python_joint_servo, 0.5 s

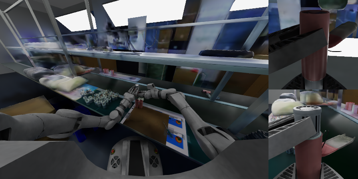R joints -64 -21 -12 -91 9 -30 47, 429 -22 154, 56 75 -34, 80 -60 1, 38. L joints 34 29 105 -63 123 64 -25, 425 -14 231, 79 -50 35, 53 84 -1, 30. Base. Camera -237 22 584, 87 -2 -50, -1 -100 1
right.servo_j([-1.116, -0.369, -0.210, -1.582, 0.163, -0.527, 0.828])
right.gripper.move(0.038)
left.servo_j([0.596, 0.512, 1.835, -1.101, 2.150, 1.119, -0.430])
left.gripper.move(0.030)
base.move(0.000, 0.000, 0.000)

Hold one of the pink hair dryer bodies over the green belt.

right.servo_j([-1.116, -0.369, -0.209, -1.581, 0.163, -0.529, 0.829])
right.gripper.move(0.000)
left.servo_j([0.597, 0.517, 1.838, -1.108, 2.162, 1.104, -0.446])
left.gripper.move(0.046)
